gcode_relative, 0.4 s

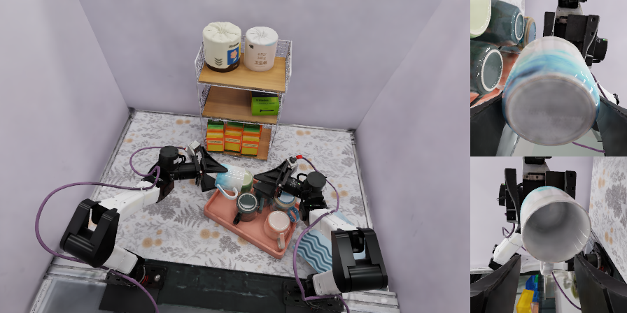R 307 -81 219, 37 93 -2, -4 -1 -100, 52. L 310 42 216, 33 -93 -18, 11 -16 98, 86. Camera -115 -27 968, 56 4 -83, 10 -99 3

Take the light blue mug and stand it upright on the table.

T1 G91 G1 X-0.5 Y0.0 Z-1.5 A0.1 B0.0 C0.3 S52.2
T2 G91 G1 X1.1 Y-0.1 Z6.4 A-0.9 B-0.9 C0.5 S67.5
